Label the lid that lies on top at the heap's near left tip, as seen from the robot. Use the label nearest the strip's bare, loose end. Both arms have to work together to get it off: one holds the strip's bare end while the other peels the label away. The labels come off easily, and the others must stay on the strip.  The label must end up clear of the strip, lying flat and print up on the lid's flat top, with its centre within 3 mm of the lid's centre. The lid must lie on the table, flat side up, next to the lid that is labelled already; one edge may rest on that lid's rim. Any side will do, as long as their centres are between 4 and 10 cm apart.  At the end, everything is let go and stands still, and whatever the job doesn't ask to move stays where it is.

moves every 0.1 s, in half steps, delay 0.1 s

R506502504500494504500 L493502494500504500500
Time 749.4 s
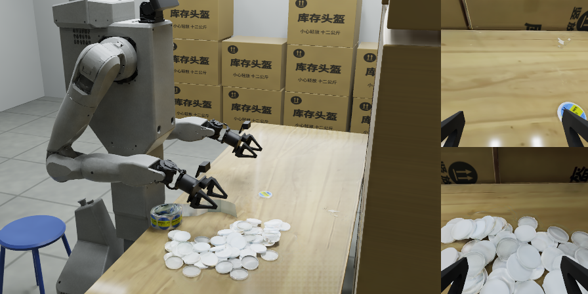C520 R502684618587534464462498407089e356675681 L543686738587538469466500406090e391674785

R506510504497488510500 L485510482500510500500
R511512507495480515500 L477516477500516500500
R513512506492476520500 L468522471498520501500
R518512508491474522500 L462526465498524501495
R520512508491472522500 L458528462500526500495
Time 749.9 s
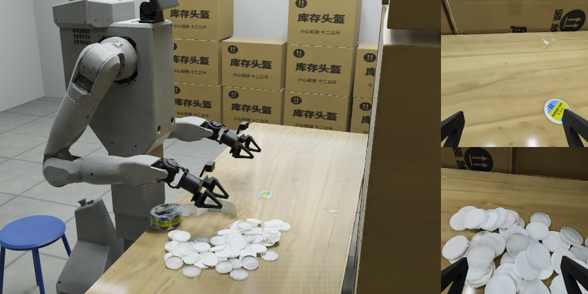C520 R505685621587543477477494403089e356676670 L539686733584535458456499410089e391672790

R521512509493470522495 L456530461500526500494
R519514506491472522495 L456530461498526501500
R520514503489472521495 L456530461499528503500e509488552
R521512505491470521500 L456528463501528502500e512488551
R520512503491470522500 L458526462500528500495
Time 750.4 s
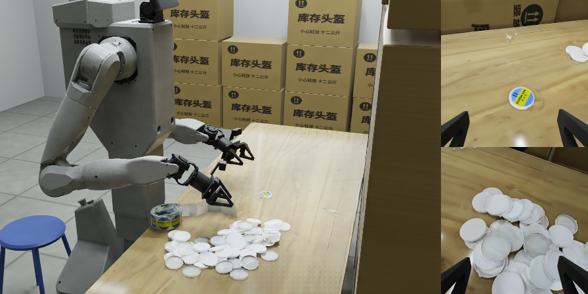C520 R511688627582558497506487401083e361675647 L530690723572533439436498423081e391670800

R522512501489472523500 L458528462499526498495
R524510502491472521500 L456530461500528500494
R523510500491472521500 L456530463500528500500
R522510496489472521494 L459528464500526500495
R525508497489472521494 L458526462499526498500
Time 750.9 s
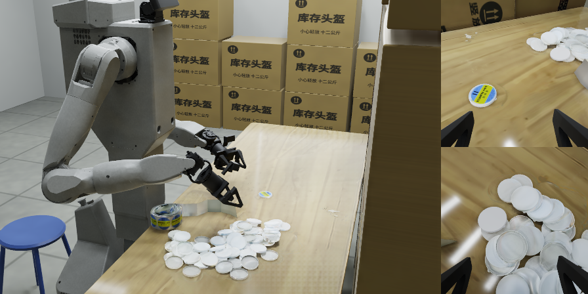C520 R516692633567572515535486408081e372670622 L519695713556531423420498440072e395668809

R526504495491472521494 L460522461499528498500
R528504494491474521500 L461524463499528498500
R528506496491472521500e580450417 L463526463499526498495
R531506497489470521500e587448423 L462526461499526498495
R532506499489468523500e593446429 L460524461499528498494
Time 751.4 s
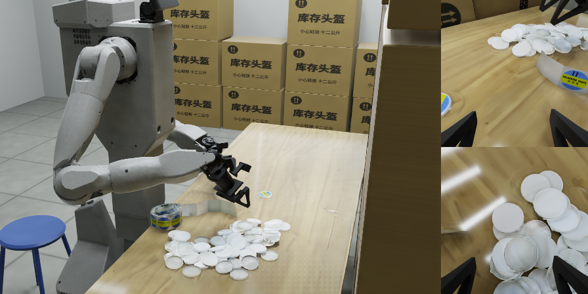C520 R520695637549584525559490420074e388662603 L509699703537527411408499461065e402668814

R533506498488466526500e604446434 L463524463499528498500
R536508500489464528494e612444444 L464526460499526498500
R539510503489462528494e619446452 L463528456499526498500
R533506496491470522500e596456465 L477518472499516498500
R532518499491476516500e577474482 L488514479502508499500
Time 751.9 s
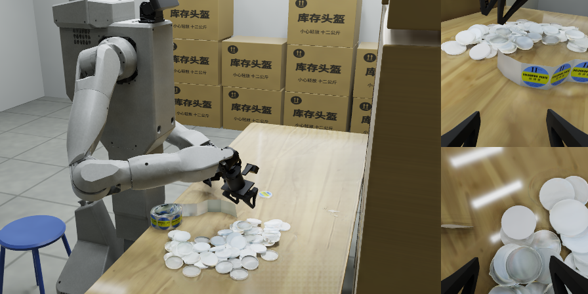C520 R523698640530591529575497434068e403655594 L499704693516525404401499483061e409670815

R531528497493484511500e559490498 L486516480502506499500
R528528500496494506500 L486516480502506499500
R516526509 L487514481
R507522512501498502500 L490512484500504500500
R503520509 L491510486
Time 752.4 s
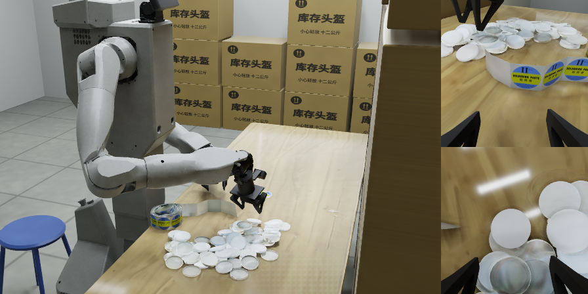C520 R528703640520594528581500442068e414652593 L497706689512525404401501488061e412672814

R503518503 L494510489
R503518503 L494510489
R504518505 L491510488
R502520506 L491510488
R500520506e499520520 L494508489
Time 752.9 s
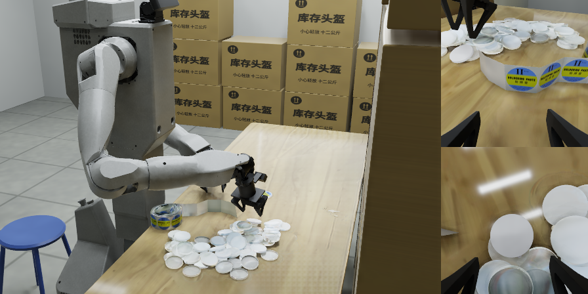C520 R529707641520594528582500442068e415653594 L496707687511525404401501489061e412672812

R500514504e498516518 L495508493
R498510507 L496506495
R499504503 L495506498
L495508498
L497506499
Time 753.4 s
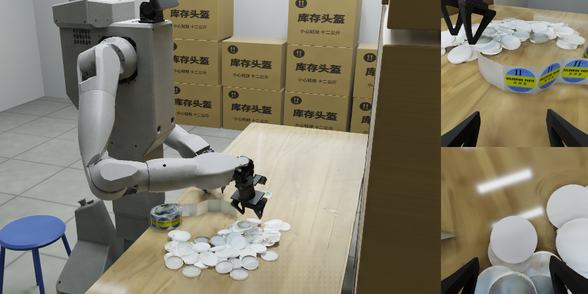C520 R529709642520594527582500443068e414655596 L495707686511525404401501489061e412673812

hold
hold
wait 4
R504512505
R506524511
R508532516
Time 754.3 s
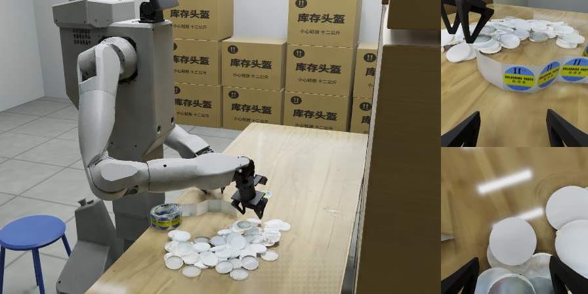C520 R530710642520594528582500442068e415656597 L495708686511525404401501489061e412673812

R508534516
R506530515
R503526509
R501514504500500500495
R502506499500500500495e499508509
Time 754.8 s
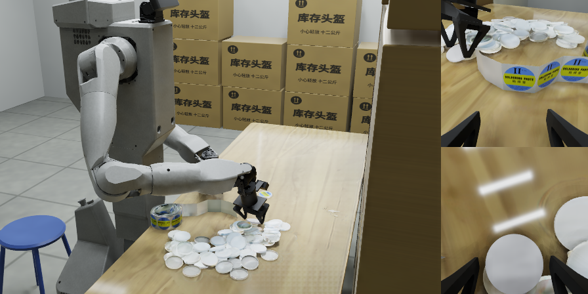C520 R531716645519594529582501442067e416659601 L495708686511525404401501489061e412673812

R500500500499500498491e498506507
R499502503500500500491
R498500501500498500491
R502500499498500501491
R500500500498500501495
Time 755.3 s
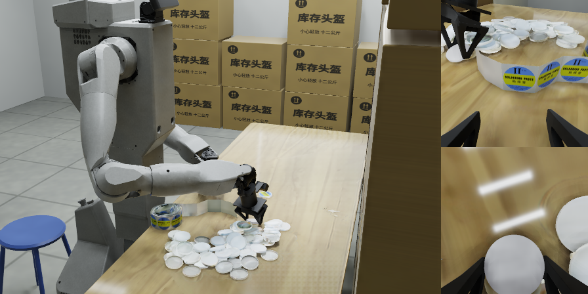C520 R531717645520594529582500443054e416660602 L495708686511525404401501489061e412673812

R500498500500500500495
R501488502500500500495
R501476504500500500506
R502462506
R507452508
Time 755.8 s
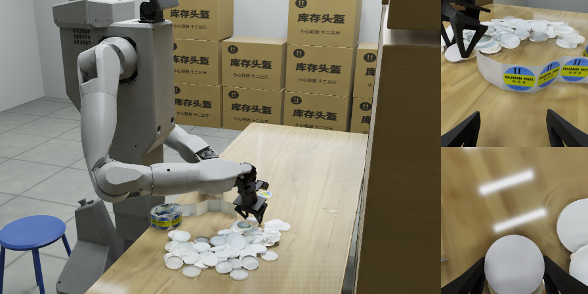C520 R531715646519594529582501442054e416660602 L495708686511525404401501489061e412673812

R504468500e504498499
R503488497e500504504
hold
R495504504
R496504506
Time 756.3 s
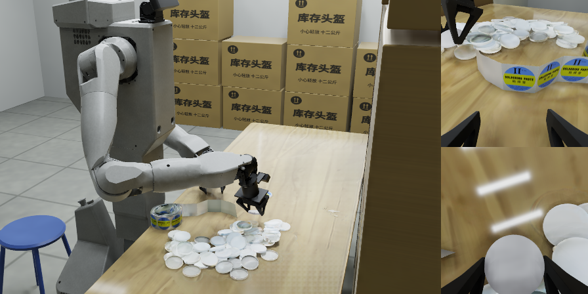C520 R533709646520594528582499442054e417659601 L495708686511525404401501489061e412673812

hold
hold
hold
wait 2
R501500515502492499500
R503500531504486500500
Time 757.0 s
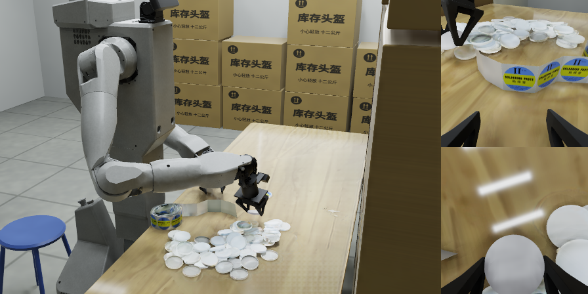C520 R532709647520594529582500443054e418659601 L495708686511525404401501489061e412673812

R507500555509476501500
R516494567512468498500
R519490574514466497500
R517492575512466498500
R513494548508480499500
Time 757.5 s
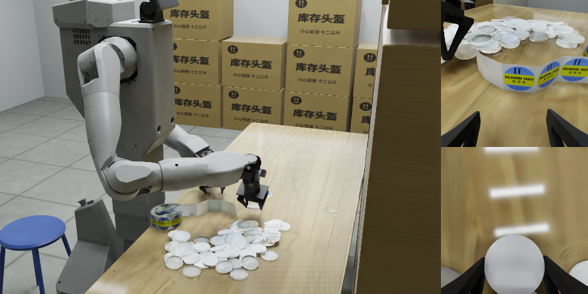C520 R533710661511591540594504465054e424659604 L495708686511525404401501489061e412673812

R513494548508480499500e529508528
R511494560511472500500e537508531
R510500545508478499500
R516494554510478498500
R510494562513470500500
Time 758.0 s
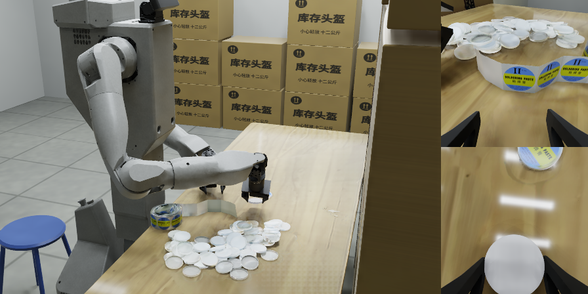C520 R534711675501588548599507486054e432661610 L495708686511525404401501489061e412673812

R512496545508480499500
R513496548508482497500
R509498548508478499500
R508502546508478499500
R511508534506486498500
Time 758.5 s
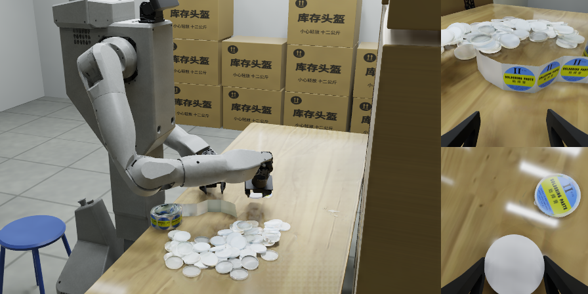C520 R535711686491584553600507506054e440661616 L495708686511525404401501489061e412673812

R507516519504492499500
R503522508
R501520504
R501516504503498501500
R501510504
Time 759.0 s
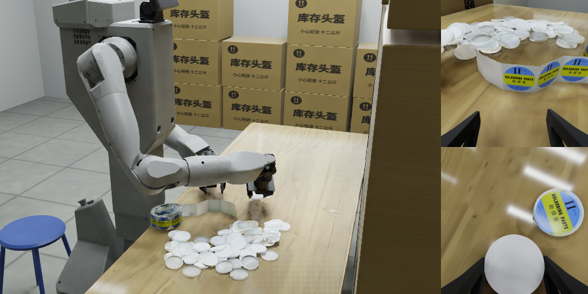C520 R537714690488583555599506512054e443662620 L495708686511525404401501489061e412673812

R501510504e506494498
R501512502e505494496
R501514497
R506508493
R506502493499500498514
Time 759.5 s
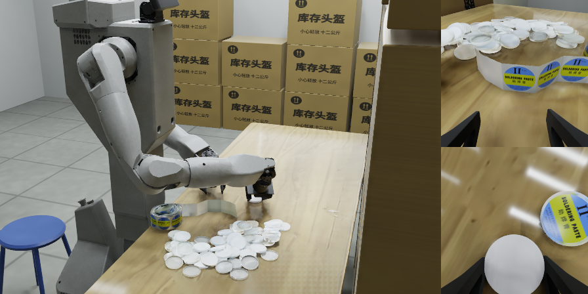C520 R535718692486582555599508514054e443662620 L495708686511525404401501489061e412673812

R505500496499500498514
R505500496499502498510
R502500495
R502500495
hold
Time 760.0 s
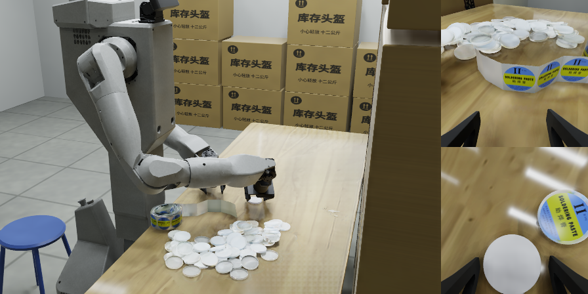C520 R536718692487582555599507514066e443661620 L495708686511525404401501489061e412673812

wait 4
R501482497
R500462496
R496432484500496500500
R494410472499492498500
R481430454498484494495
R465460440497476492495
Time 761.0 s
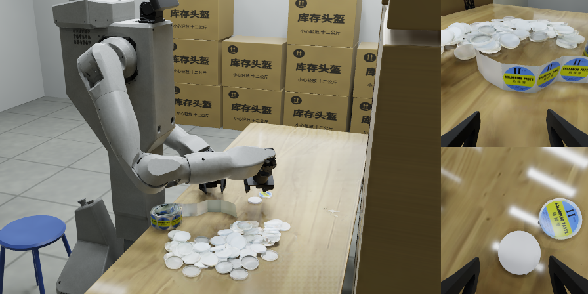C520 R535706689485583554598506518066e443659615 L495708686511525404401501489061e412673812

R466486449499480496500e486468443
R457504448497480499495e481466443
R455502440496474495495
R469492450498480494500
R468494448498480494495
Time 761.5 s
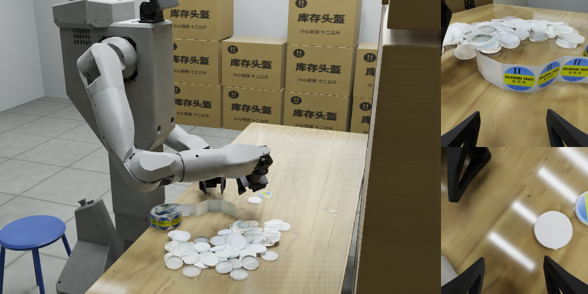C520 R525703677478584549593502537056e439652603 L495708686511525404401501489061e412673812

R461498451498476494495e483466453
R463498458499478496500e487462454
R473496457497484497500
R484492461499488496500
R482496468499488496500
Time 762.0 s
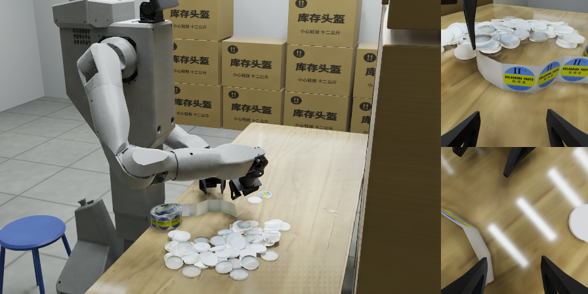C520 R517703667473586544585499553051e435646595 L495708686511525404401501489061e412673812

R481500477499490498500e496470472
R483500483499492498500e500468472
R494496483
R502488482499496498495
R495494487499494498495
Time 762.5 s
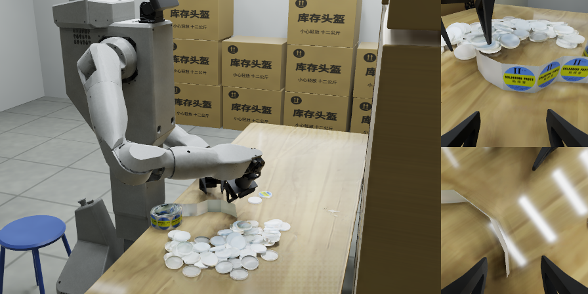C520 R513703662471586542581499559050e434641590 L495708686511525404401501489061e412673812

R490498489499494498500e502478482
R486500486500494500500e501474480
R494496485
R505492490
R501496497
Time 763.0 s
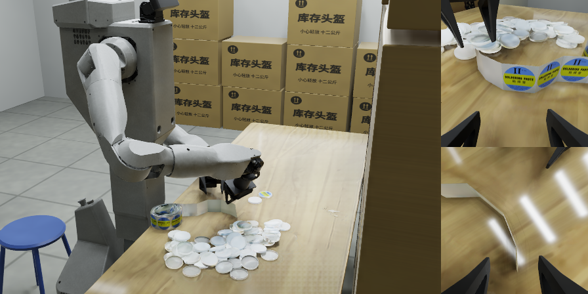C520 R512703660470587540579498562046e434638587 L495708686511525404401501489061e412673812

hold
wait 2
R499514503 L500506494
R499528503 L500512487500502500500
R498542505500500500494 L500518477500504500500
R495552504500500500494 L503520473500504500500
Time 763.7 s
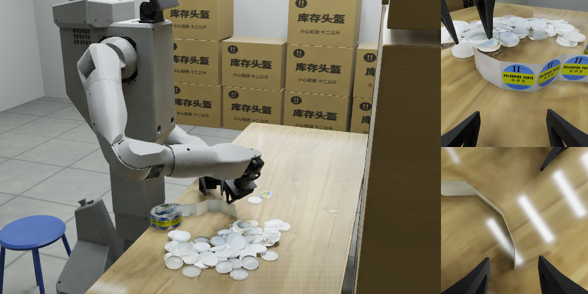C520 R512704660471587541579497562045e434638587 L495709685510525404401500490061e412673810

R495540508 L504514482
R496528508501498502490e508500505 L503510480500504500500
R500522504500500500494e510498503 L500512477
R508514499499500498494 L501510474
R509504501499500498488 L502502478
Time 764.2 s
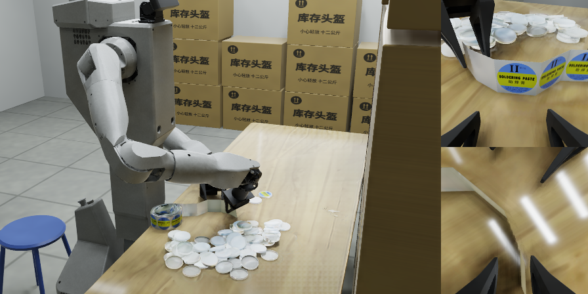C520 R510714660470586540578498562031e434639588 L495713679507526404400500492061e415676806

R503502503500500500494 L502502482
R501502504500500500488 L500502483
R501502504500500500489 L501500485
R501500504500500500490 L499500485
R501500504500500500494 L501500485
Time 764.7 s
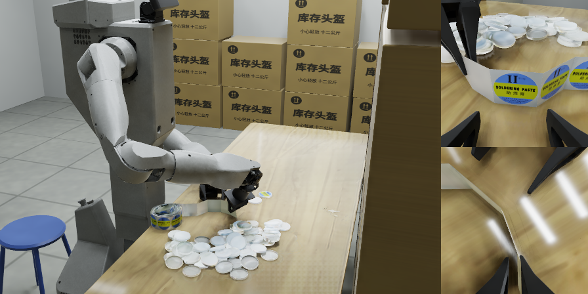C520 R511714660470586541578498562009e434640589 L495713675507525403400500493061e416677803

R501500502500500500495 L500500489
L500500496
hold
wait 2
L501502487500504500500
L502502471500506500500
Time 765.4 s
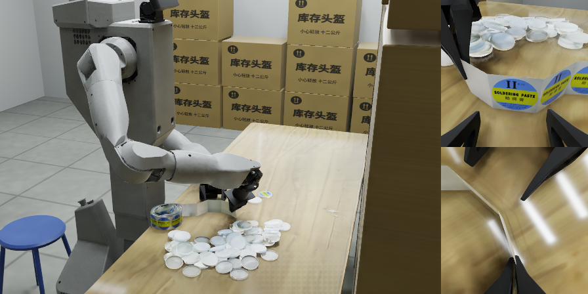C520 R511714661470586541578498562002e434640589 L495713673507525403400500493061e417678801

L503498469
L503494473
L500498487
L498500494
L500500500500500500495
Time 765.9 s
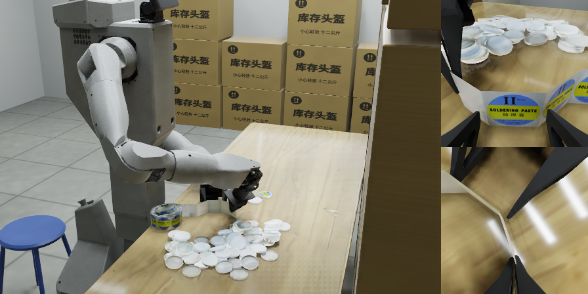C520 R511714661470586541578498562002e434640589 L495713668505525403400500495061e419679798

L500500500500500500495
L500500500500500500495
L500500500500500500495
L500500500500500500495
L500500500500500500495
